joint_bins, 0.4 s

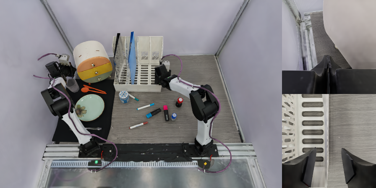R joints 29 112 78 -12 23 23, 457 -106 74, 74 -2 -68, -4 -100 -1, 50. L joints 30 124 89 8 38 17, 550 514 105, 91 -18 -37, -19 -98 2, 0. Camera -160 8 963, 50 3 -87, 0 -100 -3

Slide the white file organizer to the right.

127 129 129 127 128 127 145 128 129 129 128 128 128 0
